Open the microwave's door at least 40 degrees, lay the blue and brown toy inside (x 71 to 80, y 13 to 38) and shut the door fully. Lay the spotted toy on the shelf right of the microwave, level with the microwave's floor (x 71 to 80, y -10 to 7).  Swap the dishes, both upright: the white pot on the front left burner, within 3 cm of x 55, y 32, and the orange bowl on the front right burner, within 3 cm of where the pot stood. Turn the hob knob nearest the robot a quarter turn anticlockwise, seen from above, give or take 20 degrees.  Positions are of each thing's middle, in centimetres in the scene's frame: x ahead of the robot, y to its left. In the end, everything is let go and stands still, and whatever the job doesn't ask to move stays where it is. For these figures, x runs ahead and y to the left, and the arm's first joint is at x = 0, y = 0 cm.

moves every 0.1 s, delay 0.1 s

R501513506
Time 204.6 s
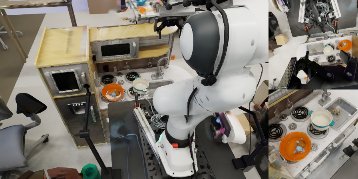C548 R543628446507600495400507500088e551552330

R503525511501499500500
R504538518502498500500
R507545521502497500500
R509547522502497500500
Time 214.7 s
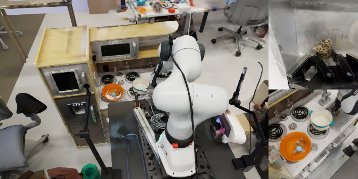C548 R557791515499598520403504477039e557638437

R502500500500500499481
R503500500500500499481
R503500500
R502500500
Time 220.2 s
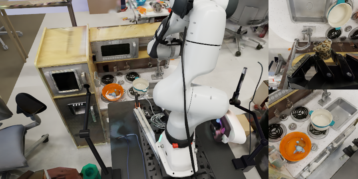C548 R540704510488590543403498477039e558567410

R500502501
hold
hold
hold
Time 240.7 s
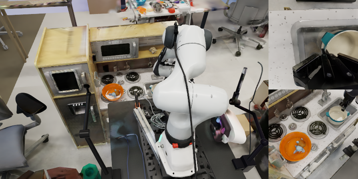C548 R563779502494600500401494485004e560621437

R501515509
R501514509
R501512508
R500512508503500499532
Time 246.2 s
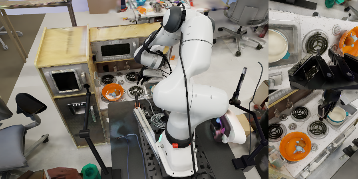C548 R508752492465593491410464477030e557601433

R457503504500498511500
R464504507500499510500
R468504508500499509500
R473504509500500508500
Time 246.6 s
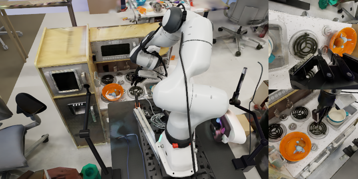C548 R497752489460591488413458476025e556603433

R475504510501500508500
R477504511501500508500
R483505512501500507500
R485505512501500506500
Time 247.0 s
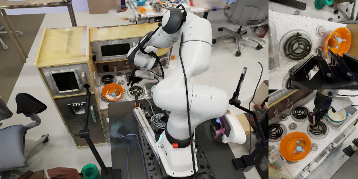C548 R491751488456589486415454475025e556604434

R487504512501500506500
R486504512501500506500
R486503512502501506500
R486504512502501506500
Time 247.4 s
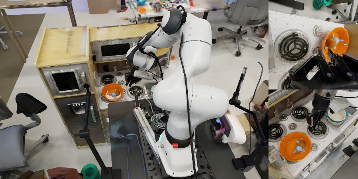C548 R488751488455588485416452475025e556605434

R487504512502501506500
R490504513502501505500
R492504514502501505500
R494504514502501504500
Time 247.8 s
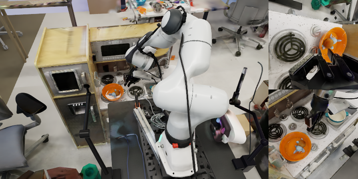C548 R486751487454587485416451475025e555606435

R495504514502501504500
R495504514502501504500
R495504513502501504500
R496504511502501504500
R497504508501501503500
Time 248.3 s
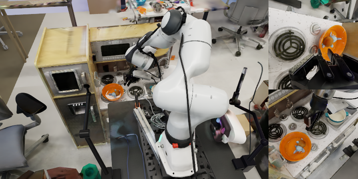C548 R485751489452587486417450475025e556607435

R498503504
R499501502
hold
hold
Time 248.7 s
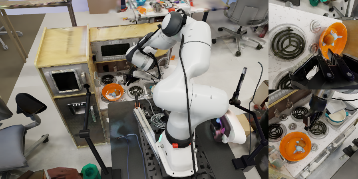C548 R485753491450585487418448475025e556610435

R501498499
R501498499
R502499499
R502499499
R502499499
R502499499
R501499499
R501499499
R501499499
R501499499
R501499499
R501499499
R501499499
R496509497
R491517496
R490519496
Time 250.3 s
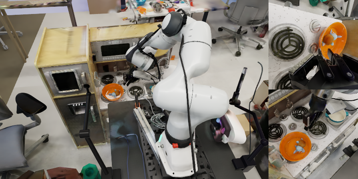C548 R484753491450585486418448475025e556610436

R488524498
R489527501
R489528504
R490527506
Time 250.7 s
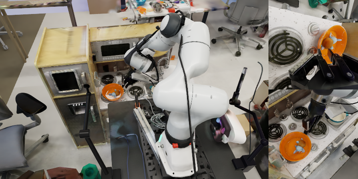C548 R481756488450585485419448475025e555612436

R492522508
R493520508
R494519508
R494520508
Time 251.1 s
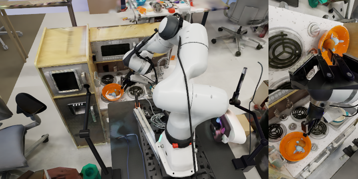C548 R480759487450585485419447475025e553615437

R494519507
R494519507
R494519507
R495517508
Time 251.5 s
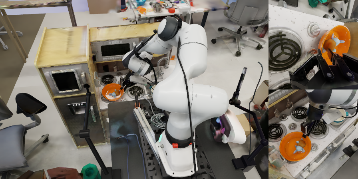C548 R479761487450585485419447475025e553616437

R496516508
R497514508
R498513508
R498513507501501499474
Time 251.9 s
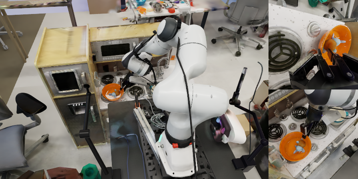C548 R478762487450585485419447475025e552618437

R498513507501501499474
R498512506501501499477
R498509504501501499486
R499505502500500499495
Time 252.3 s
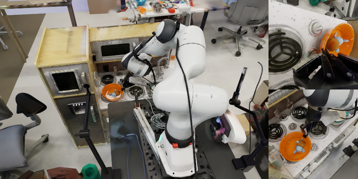C548 R478764488450585486418448475004e551619437

R500504501
R501504500
R502504499
R502504498
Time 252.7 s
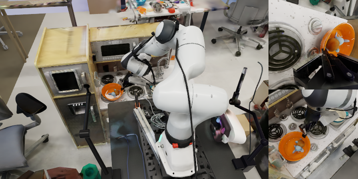C548 R477764489450586486418448474003e551620437

R502504498
R502504498
R502504498
R502504498
R502504498
R502504498
R502504498
R502504498
R502504498
R502504498
R503504498
R509489500
R516473501499502499497
R531474504
R544475506499503500497
R553479503498503500497
R544483497
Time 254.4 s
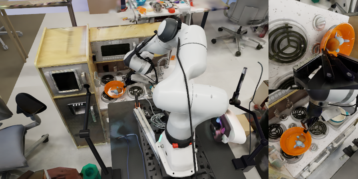C548 R484762494450586490417449477003e554618437

R543485494498500500497
R542486494
R545486495498499500497
R538485494497498501497
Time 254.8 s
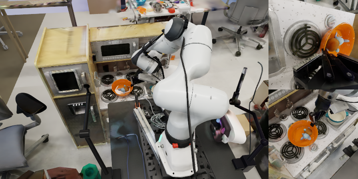C548 R497762497450586492416450481003e561617436

R540485494497498501497
R542485495497498501497
R544485497498498501497
R536485496498498501497
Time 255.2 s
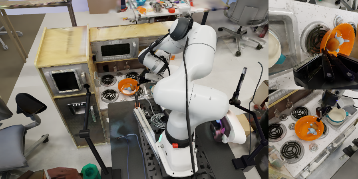C548 R508762499450586493415450484003e567616435

R532485497498498502497
R526486496498497502497
R523486496498497501497
R520487495498497501497
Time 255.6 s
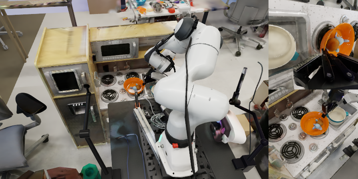C548 R518762501450586495415450486003e571616434

R515487494498496501497
R513487493498496501497
R512486493498496502497
R512487493498496502497
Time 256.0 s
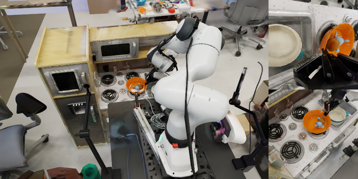C548 R522762502450587495415450486003e573616434

R512487493498497502497
R512487493498497502497
R511487493498496502497
R508487493498496502497
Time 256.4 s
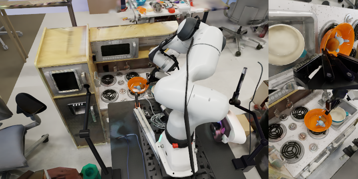C548 R525762502450586495415450487003e574616433

R506487492498496501497
R504488492498496501497
R503488491498496501497
R503488491498496501497
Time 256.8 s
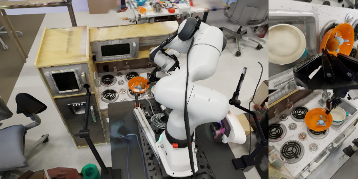C548 R526762503450586495415450487003e575616433

R503488491498496501497
R503488492498496501497
R503490494
R502493494
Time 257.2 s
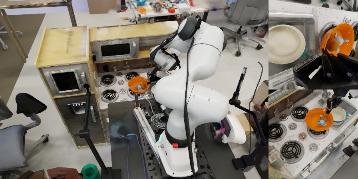C548 R526760502449586493415449485003e575615433

R501497495
R499500496
R498501498
R498501500
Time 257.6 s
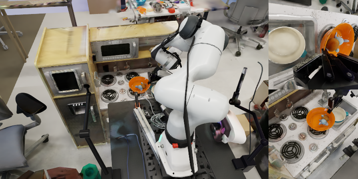C548 R527758500449586491416448485003e575613432

R499501502
R499501503
R499501503
R499501503
R499501503
R499501503
R499501503
R499501503
R499501503
R499501503
R499501502
R499501502
hold
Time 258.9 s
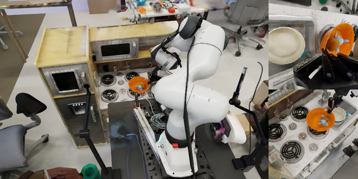C548 R527758500449586491416448485003e575613432

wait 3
R500507500
R500511500
R500512500
R500514501
R500514501
R501514502
